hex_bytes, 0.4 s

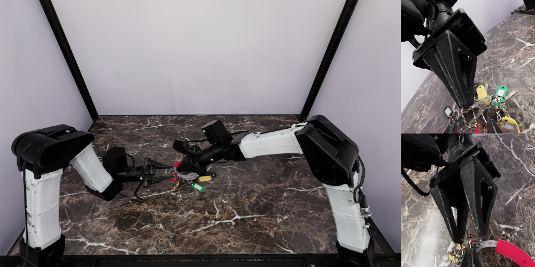R -73 562 461, -86 50 -7, -5 6 100, 2. L -111 575 456, 99 8 12, 6 55 -83, 28. Camera 656, 0 65 76, 100 0 0

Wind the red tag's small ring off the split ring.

800800800800800800FFF7F68037FE7FD80B806B13
